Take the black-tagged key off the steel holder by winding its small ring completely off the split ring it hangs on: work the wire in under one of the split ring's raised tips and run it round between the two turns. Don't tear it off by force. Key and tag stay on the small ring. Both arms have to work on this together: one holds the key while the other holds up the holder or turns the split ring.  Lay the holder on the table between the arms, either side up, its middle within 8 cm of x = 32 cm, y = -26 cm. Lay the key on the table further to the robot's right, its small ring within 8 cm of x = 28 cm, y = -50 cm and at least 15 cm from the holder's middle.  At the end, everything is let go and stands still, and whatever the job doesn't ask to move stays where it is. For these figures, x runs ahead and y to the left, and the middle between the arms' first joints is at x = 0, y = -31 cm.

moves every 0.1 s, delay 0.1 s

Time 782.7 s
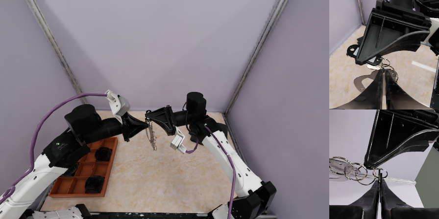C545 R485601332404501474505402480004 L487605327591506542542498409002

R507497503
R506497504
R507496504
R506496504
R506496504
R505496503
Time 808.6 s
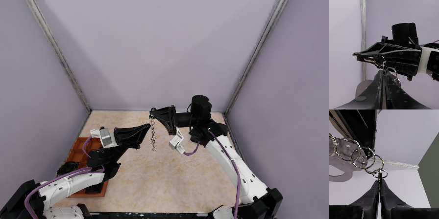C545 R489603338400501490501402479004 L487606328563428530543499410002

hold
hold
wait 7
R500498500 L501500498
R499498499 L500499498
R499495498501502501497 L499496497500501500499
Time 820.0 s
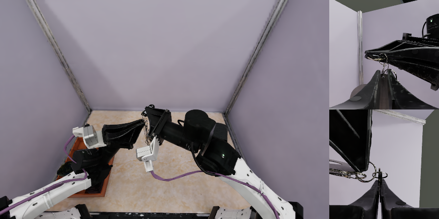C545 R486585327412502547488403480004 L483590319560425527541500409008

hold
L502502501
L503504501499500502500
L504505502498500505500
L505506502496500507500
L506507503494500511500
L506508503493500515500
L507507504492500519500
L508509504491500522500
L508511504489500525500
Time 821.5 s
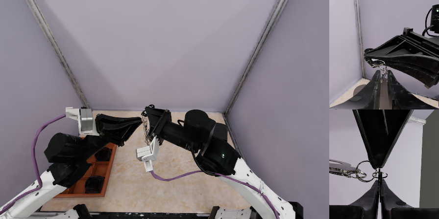C545 R486586327412502547488403480004 L482586318581455538542500409008

L508527505484501533500
L508530506483501533500
L507530505483501532500
L505528503484501530500
L504525501486502528500
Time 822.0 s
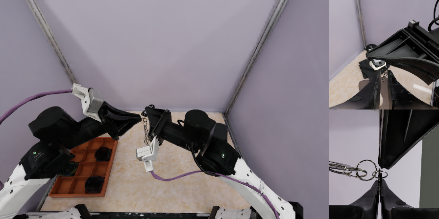C545 R486586327412502547488403480004 L483585320589487543543499410008

L503524499487502526500
L503522499489502522500
L503521498490502520500
L503520497492502516500
L503515497494502513500
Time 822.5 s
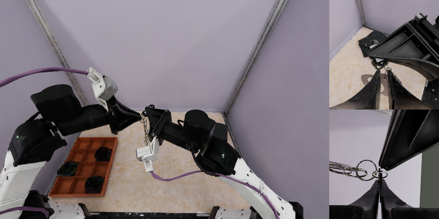C545 R486586327412502547487403481004 L484585321590511543543499410008

L503516496495502510500
L503513497497502507500
L503513497498501506500
L504509498500501504500
L505506499501501503500
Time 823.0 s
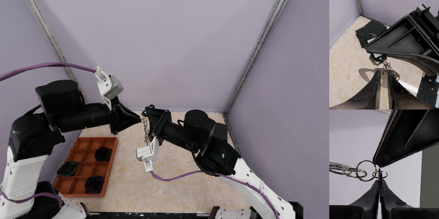C545 R486586327412502547487403481004 L483587320589520541542497409008

L505504500
L504504501
L503504502
L502504502
L502504502
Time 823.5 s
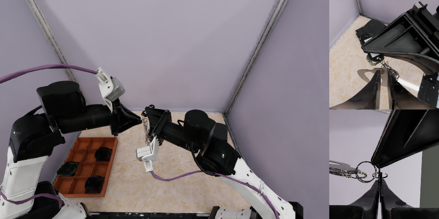C545 R486586327412502547487403481004 L484588320589521541542500409008

L502504502
L502503501
hold
hold
hold
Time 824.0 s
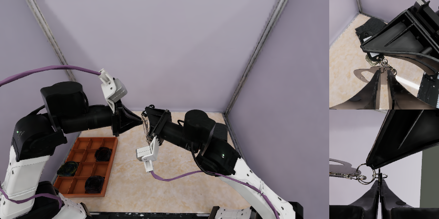C545 R486586327412502547487403481004 L484589320589522540541499409008

hold
L500498500
L500498500
L500498500
L500498500
L500498500
L500498500
L500498500
hold
L500498500
L500498500
L500498500
L500498500
L499498500
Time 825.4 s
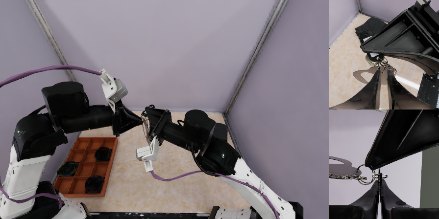C545 R486586327412502547487403481004 L484589320589522540541499409008

L499498500
L499498500
L499497500
L499498500
L499498500
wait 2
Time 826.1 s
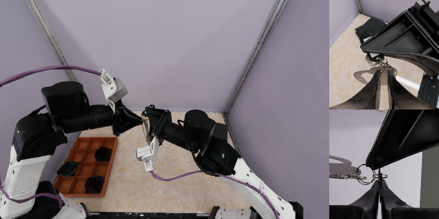C545 R486586327412502548487403481004 L485589320589522540541499409008

hold
L501499501
L502500501
L503500502
L503501502
L503502501
L503503501
L503504501
L501504500
L500503499
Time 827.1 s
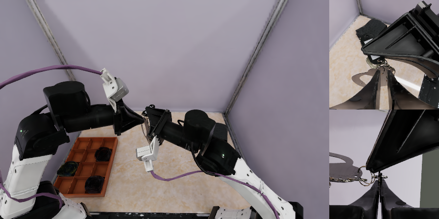C545 R486586327412502548487403481004 L485589321589521540541500409008

L500503498
L500503499
L500503499
L500503499
L500503499
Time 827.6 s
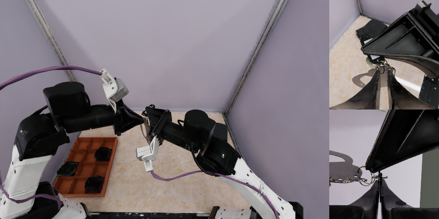C545 R486586327412502548487403481004 L485589321589521541542500409008

L500502499
L500502499
hold
hold
hold
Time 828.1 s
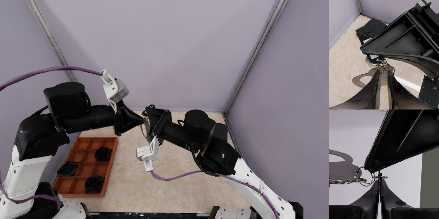C545 R486586327412502548487403481004 L485589321589521541542500409008

hold
hold
hold
hold
hold
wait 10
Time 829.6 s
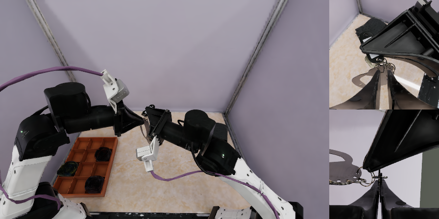C545 R486586327412502548487403481004 L485590320589522540542499409008

hold
hold
hold
hold
hold
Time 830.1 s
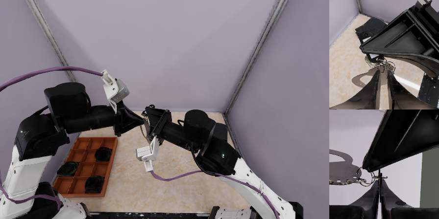C545 R486586327412502548487403481004 L485590320589522540542499409008

hold
hold
hold
hold
hold
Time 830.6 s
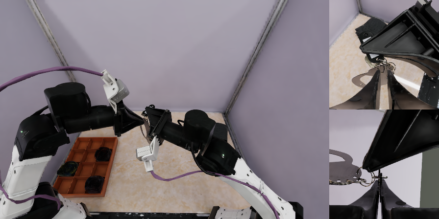C545 R486586327412502548487403481004 L485590320589522540542499409008

hold
hold
hold
hold
hold
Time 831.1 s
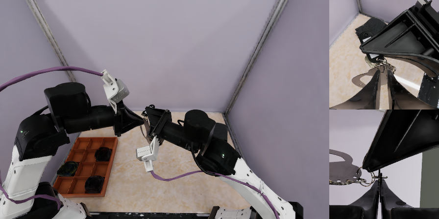C545 R486586327412502548487403481004 L485590320589522540542499409008

hold
hold
hold
hold
hold
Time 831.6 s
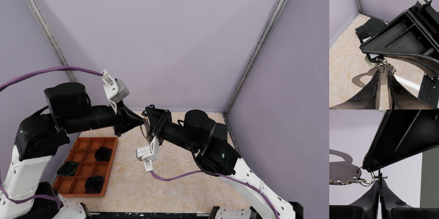C545 R486586327412502548487403481004 L485590320589522540542499409008

hold
hold
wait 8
L499499500
L497499499
L496499500500500500511
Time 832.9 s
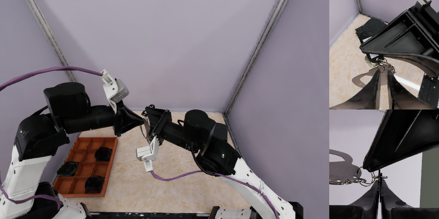C545 R486586327412502548487403481004 L485589320589521541542500409008

L496501501499500500511
L496502502499500501509
L496502502
L499503502
L501505503
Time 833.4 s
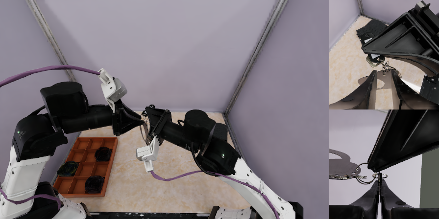C545 R486586327412502548487403481004 L484588320589520541542500409019

L502508503
L502507503
L501506501
L500506501
L500505501
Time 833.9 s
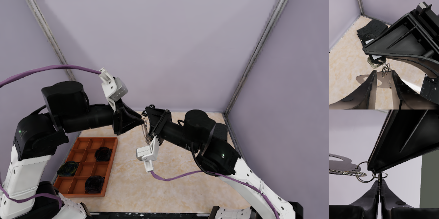C545 R486586327412502548487403481004 L485588321589521541542500409019

L500505501
L500505501
L500505500
L500503500
L500502500
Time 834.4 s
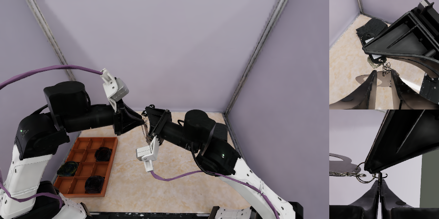C545 R486586327412502548487403481004 L485589321589522541542499409019

L500502500
hold
hold
hold
hold
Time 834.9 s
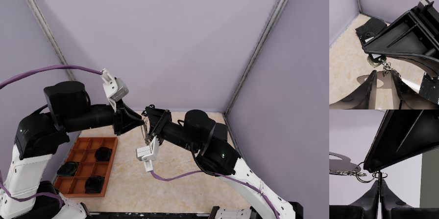C545 R486586327412502548487403481004 L485589321589522540542499409019

hold
hold
hold
hold
hold
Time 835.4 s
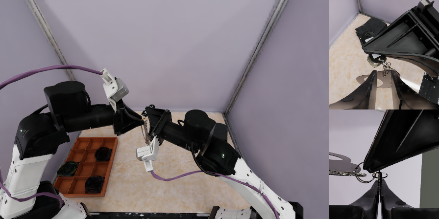C545 R486586327412502548487403481004 L485590321589522540542499409019

hold
hold
hold
hold
hold
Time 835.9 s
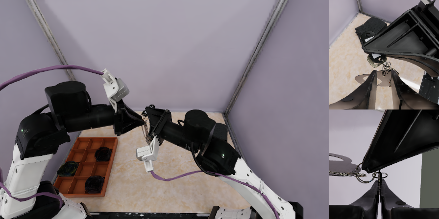C545 R486586327412502548487403481004 L485590321589522540542499409019

hold
hold
hold
hold
hold
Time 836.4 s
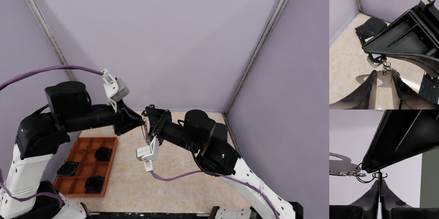C545 R486586327412502548487403481004 L485590321589522540542499409019

hold
hold
hold
hold
hold
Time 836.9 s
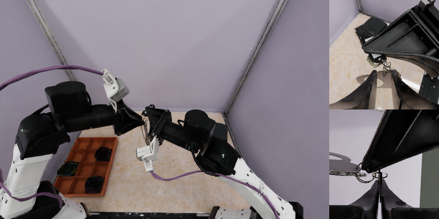C545 R486586327412502548487403481004 L485590321589522540542499409019

hold
hold
hold
hold
hold
